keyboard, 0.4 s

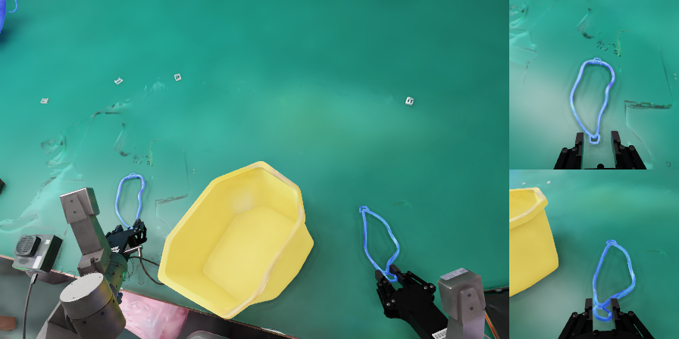R 138 660 156, -37 43 82, 93 17 33, 22. L -360 662 270, -20 64 74, 96 0 27, 34. Camera 706, -12 86 50, 99 14 0

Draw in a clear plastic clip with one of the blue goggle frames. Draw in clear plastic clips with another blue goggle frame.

R> d4 w13 k1 e1 x22 L> a1 f10 w2 x1
